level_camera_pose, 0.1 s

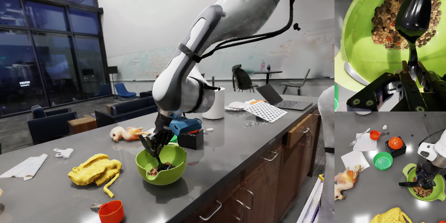R -68 310 576, -38 92 9, -64 -18 -74, 19. Camera 397, -2 25 97, 100 8 0
R483577394462592509436482426019

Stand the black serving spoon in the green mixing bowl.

R482577395462592509436481425000
